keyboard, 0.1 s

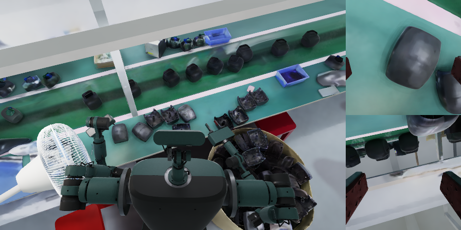R 251 1211 568, -48 12 87, -87 -21 -45, 62. L -399 1161 513, -1 95 30, 77 -19 62, 86. Camera 1305, 0 89 46, 100 0 0

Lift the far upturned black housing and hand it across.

R> a8 f2 w5 i3 q2 l7
